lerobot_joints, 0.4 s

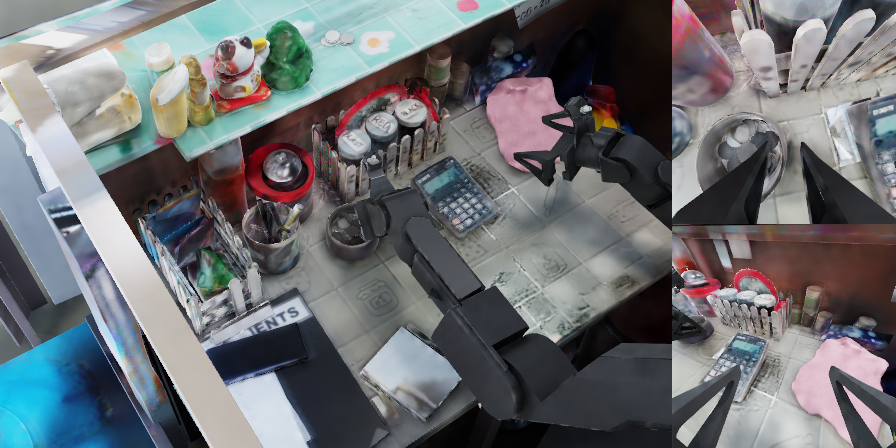R joints 1 4 -1 -113 -4 0 42, 448 -222 130, 94 1 -35, 1 -100 1, 99. L joints 41 0 -25 56 17 -12 -61, 609 26 44, 47 -30 -83, -54 -84 0, 36. Camera 155 756 1267, 34 -46 -82, -81 -59 0
{"right_j1.pos": 0.9, "right_j2.pos": 4.1, "right_j3.pos": -1.2, "right_j4.pos": -112.9, "right_j5.pos": -4.2, "right_j6.pos": 0.0, "right_j7.pos": 42.4, "right_grip.pos": 99, "left_j1.pos": 41.3, "left_j2.pos": 0.2, "left_j3.pos": -24.5, "left_j4.pos": 56.3, "left_j5.pos": 16.7, "left_j6.pos": -12.5, "left_j7.pos": -60.7, "left_grip.pos": 36}

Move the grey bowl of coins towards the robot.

{"right_j1.pos": 0.9, "right_j2.pos": 4.1, "right_j3.pos": -1.2, "right_j4.pos": -112.9, "right_j5.pos": -4.2, "right_j6.pos": 0.0, "right_j7.pos": 42.4, "right_grip.pos": 100, "left_j1.pos": 41.7, "left_j2.pos": 0.1, "left_j3.pos": -26.1, "left_j4.pos": 55.5, "left_j5.pos": 17.5, "left_j6.pos": -11.9, "left_j7.pos": -60.1, "left_grip.pos": 36}
